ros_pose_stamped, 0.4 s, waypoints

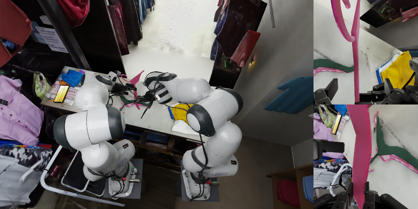R 430 169 163, 2 76 -64, 36 -61 -71, 24. L 484 201 211, 29 -63 -72, -2 -76 65, 84. Camera -171 -3 1184, 50 3 -87, 3 -100 -1
right_pose: {position: {x: 0.4297, y: 0.1685, z: 0.1630}, orientation: {x: -0.892, y: -0.160, z: -0.085, w: 0.413}}
right_gripper: {position: 0.0236}
left_pose: {position: {x: 0.4837, y: 0.2012, z: 0.2107}, orientation: {x: 0.926, y: 0.040, z: 0.142, w: 0.347}}
left_gripper: {position: 0.0845}

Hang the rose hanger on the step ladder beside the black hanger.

right_pose: {position: {x: 0.4306, y: 0.1685, z: 0.1622}, orientation: {x: -0.893, y: -0.159, z: -0.085, w: 0.413}}
right_gripper: {position: 0.0000}
left_pose: {position: {x: 0.4980, y: 0.1817, z: 0.1729}, orientation: {x: 0.927, y: 0.040, z: 0.153, w: 0.341}}
left_gripper: {position: 0.0837}
